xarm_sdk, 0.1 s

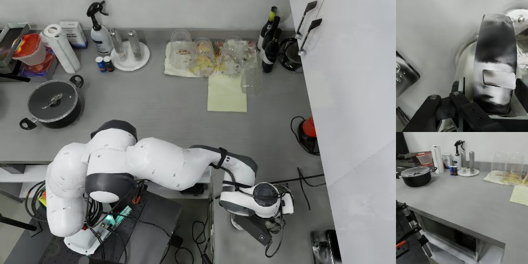R 224 -650 214, 9 -18 -98, 35 93 -14, 62. Camera -71 -490 1360, 42 16 -89, 36 -93 0
arm.set_servo_cartesian([223.5, -650.3, 213.6, -171.9, 8.1, 160.7])
arm.set_gripper_position(606)

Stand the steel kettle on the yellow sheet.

arm.set_servo_cartesian([224.5, -652.5, 213.2, -171.8, 8.0, 160.4])
arm.set_gripper_position(602)
